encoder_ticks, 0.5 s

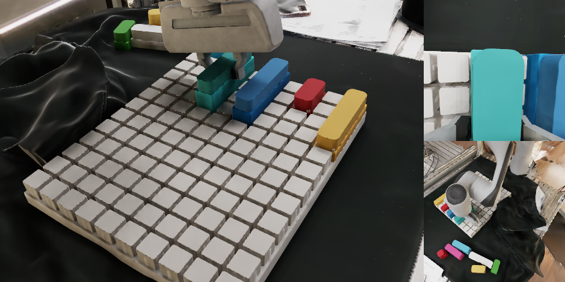R joints 15 35 -14 -116 -9 142 56, 567 -19 69, -12 -24 -96, 0 -97 24, 32. Camera 73 -330 425, 62 44 -65, 53 -84 -6
2221,2443,1884,725,1951,3662,2683,32

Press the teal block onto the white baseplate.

2218,2462,1887,732,1952,3671,2685,0
